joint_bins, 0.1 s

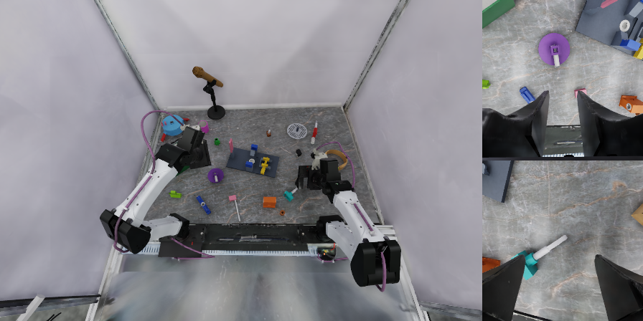R joints 5 50 27 -28 -10 8, 219 -248 84, 60 23 -76, 10 -97 -21, 85. L joints -27 68 70 -59 -11 -33, 249 191 224, 56 -8 -83, 10 -98 16, 32. Camera -173 0 971, 50 5 -87, 1 -100 -5

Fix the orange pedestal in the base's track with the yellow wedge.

128 128 128 128 128 128 255 122 136 134 129 128 128 96
